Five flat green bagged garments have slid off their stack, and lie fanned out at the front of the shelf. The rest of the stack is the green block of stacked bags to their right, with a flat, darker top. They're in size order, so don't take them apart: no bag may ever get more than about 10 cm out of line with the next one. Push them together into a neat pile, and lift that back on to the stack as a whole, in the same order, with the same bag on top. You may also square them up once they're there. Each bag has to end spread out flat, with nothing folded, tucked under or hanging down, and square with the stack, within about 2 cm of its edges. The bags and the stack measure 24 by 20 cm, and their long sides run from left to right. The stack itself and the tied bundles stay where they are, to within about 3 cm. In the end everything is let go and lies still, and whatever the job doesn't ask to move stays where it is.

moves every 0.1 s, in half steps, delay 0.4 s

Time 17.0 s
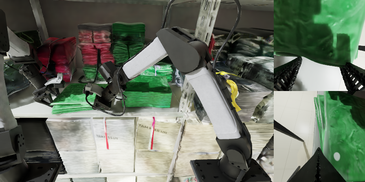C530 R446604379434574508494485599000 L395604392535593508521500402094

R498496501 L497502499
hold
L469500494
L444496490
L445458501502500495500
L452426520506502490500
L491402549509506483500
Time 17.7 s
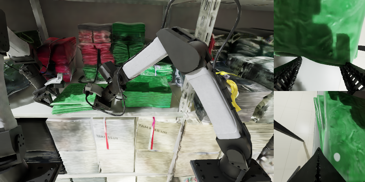C530 R446604379434574508494485599000 L395604392535593507521500402094

L527398560508510477500
L556434558504510475500
L573468556501510477500
L573490553500508479500
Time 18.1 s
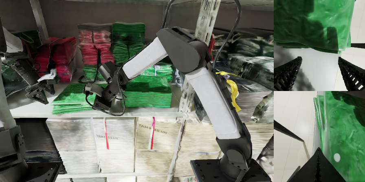C530 R446604379434574508494485599000 L389596392539592506519499402094

L543498544501502486500
L537496553505498488500
L539494561507496487500
L546494570507498487500
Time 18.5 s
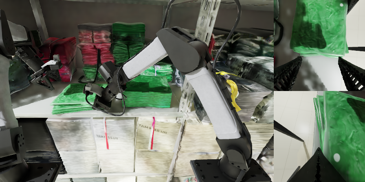C530 R446604379433574508494485599000 L398585401549587506511500401094

L542498559505498488500
L536500551503496489500
L525498544502494492500
L518498545505494493500
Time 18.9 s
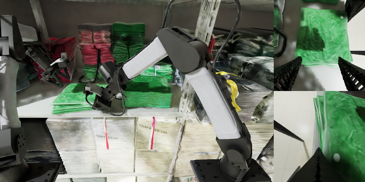C530 R446604379433574508494485599000 L406584408555583504506501400094

L518500540505494493500
L516502537503496494500
L511502535503494496500
L507502533503494496500
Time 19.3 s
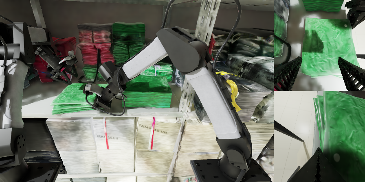C530 R446604379433574508494485599000 L414583414560580503503501400094

L507504528503494496500
L507504528503494496500
L507504528503494496500
L504506523501494497500
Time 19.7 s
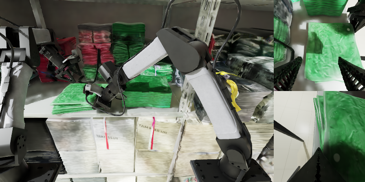C530 R446604379433574508494485599000 L417583417562578503502502400094

L498506517499494498500
L495506512497494499500
L494504510497492499500
L494506506496492497500
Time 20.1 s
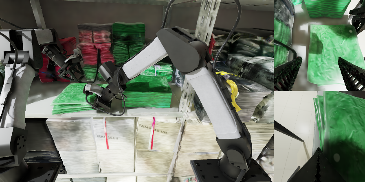C530 R446604379433574508494485599000 L419582420563577504501504400094

L495506503495492498500
L495506503496494497500
L495506503
L495506503
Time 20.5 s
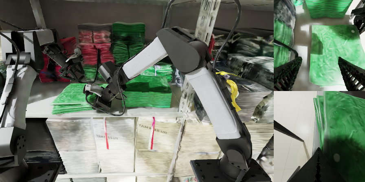C530 R446604379433574508494485599000 L419582421563577505502505400094

L495506503
L497502504
L497500504
L497498504
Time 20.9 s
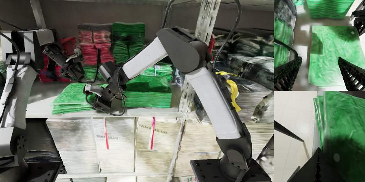C530 R446604379433574508494485599000 L420583421564577505504503400094

L497498504
L497496504
L497496504
L497496504
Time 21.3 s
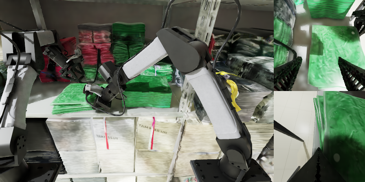C530 R446604379433574508494485599000 L420583421564576504504502400094

hold
hold
hold
hold
L501510522505496502460
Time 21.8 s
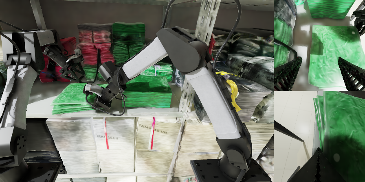C530 R446604379433574508494484599000 L420583422564576505504503400094

L503520546512490500460
L504526569517484502460
L506530588524482502460
L505540591524484502460
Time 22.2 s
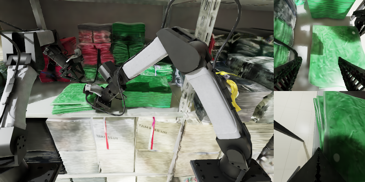C530 R446604379433574508494484599000 L420583422564576505504503400085

L508552587522486502474
L510566570516492500491
L511568556514496501500
L507564542512502500500
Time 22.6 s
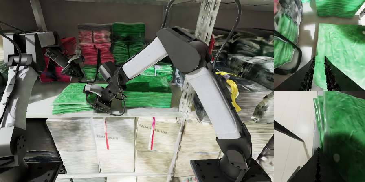C530 R446604379433574508494484599000 L419586428563576513511507401018

L503564530508504502500
L495552519508506502500
L484534512510506501500
L475512500508504502500
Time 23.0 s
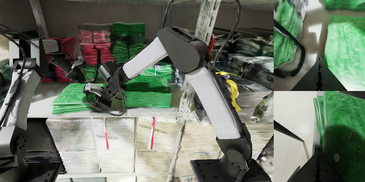C530 R446604379433574508494484599000 L418596435563576517516509402000

L469506490504502503500
L463506479497500502500
L465504471491500500500
L479500475492502502500
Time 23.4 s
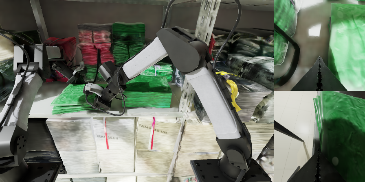C530 R446604379433574508494484599000 L418604435564576514515506401000

L485500474489502501500
L488502475489502501500
L488504475489502501500
L490506478492502502500
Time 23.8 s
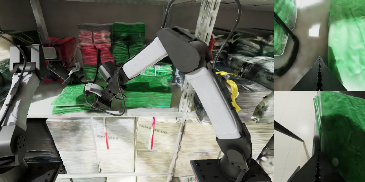C530 R446604379433574508494484599000 L413604432564576514516504401000

L491508480492502502500
L492508482493502504500
L490508478492502502500
L489510476490502503500
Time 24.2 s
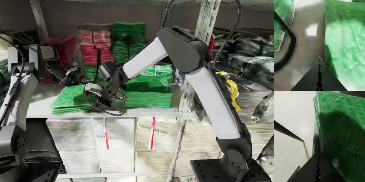C530 R446604379433574508494484599000 L411604429565576510517499401000

L491510475490502503500
L493510479492502502500
L496510481493504504500
L498510485493504504500
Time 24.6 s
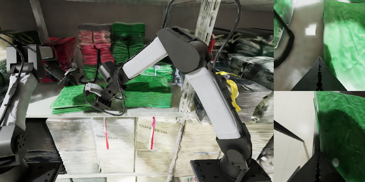C530 R446604379433574508494484599000 L409603428565575509518496402000

L498510485495504503500
L499510487495504503500
L499510487496504505500
L500510488496504505500
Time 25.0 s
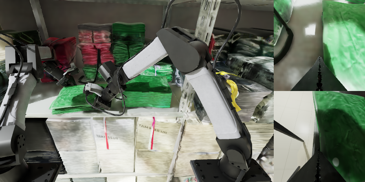C530 R446604379433574508494484599000 L408603426565575508518495402000

L500510488495502503500
L501508490
L500506491
L502502495
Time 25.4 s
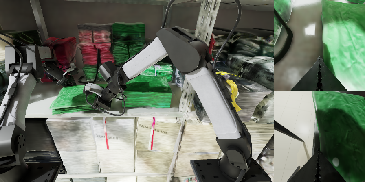C530 R446604379433574508494484599000 L408603426565575508518495402000

L503496498
R497498504 L504494500
R497498504 L505492502
R497498504 L505492502
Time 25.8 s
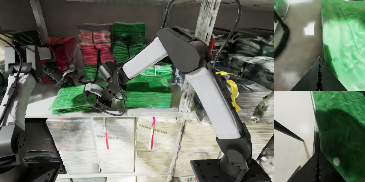C530 R446604379434575507494485599000 L407605425565576506518492402000

R497498504 L504490503
R497498504 L504490503
R497498504 L504492503
R497498502 L504490503
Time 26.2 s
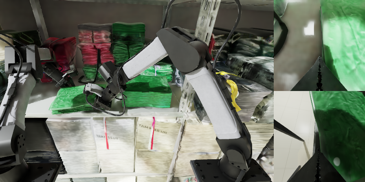C530 R446604379434575507494485599000 L407606424564576505518492402000

R503494473 L504492503
R508490445 L504492503
R512490447 L504492503
R516498427 L511494499502502499500
R522510417497502495500 L517498493499504498500
R532526418494504490500 L520500491499506498500
R531532425509508488500 L527500487499508498500
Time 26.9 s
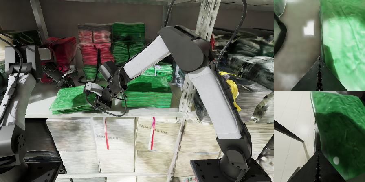C530 R447601376432573509494483598000 L408606424564576504517491402000

R529534438524512486500 L533500477497512499500
R531540453537516484500 L537502472495514498500
R528540468544518484500 L535502473497514499500
R527538487548520484500 L532502471496514500500
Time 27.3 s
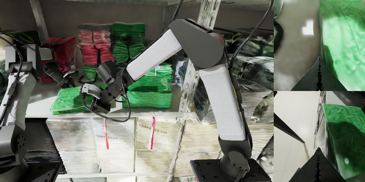C530 R447598365430571509493481598000 L409606422565576502516489402000

R531538498551520485500 L530502464495514498500
R531534503553520484500 L527502466496514500500
R533534502555518483500 L528502464496514500500
R532536500555518483500 L519504476497510502500
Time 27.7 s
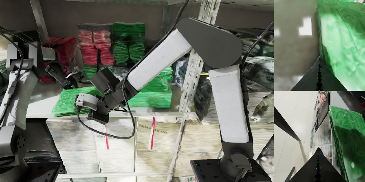C530 R448600355433571522494465593000 L415606418566575495510485402000

R537544500555518480500 L509504488499506503500
R539554501554520479500
R542566502555520476500 L493502499
R547574501554522474500 L494502501
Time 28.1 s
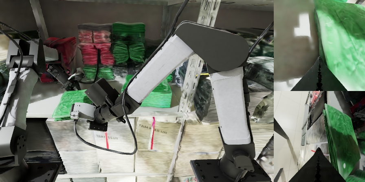C530 R448600353436564543498443582000 L420606412566574488504481402000

R548570500556522473500 L494502501
R548562500557522475500 L494502501
R547556499557520475500 L494502501
R550552499553520477500 L494502501
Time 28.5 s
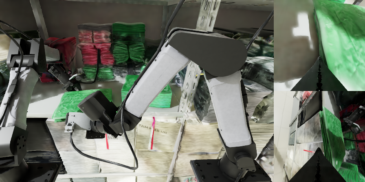C530 R448600351439551561501424565000 L421606411566574487502480402000

R550550499551520476500 L494502501
R548546500543518478500 L495502503
R547546499541518479500 L497502502
R545544498541518479500 L495502503
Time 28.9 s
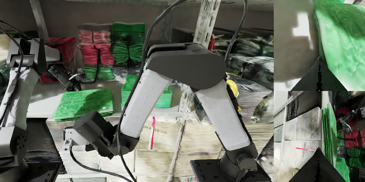C530 R449604349445536575501410544000 L421606411566574487502481402000

R544544496539516480500 L497502502
R537538497529514482500 L497502502
R530528499517512486500 L497502502
R524522502510510490500 L497502504
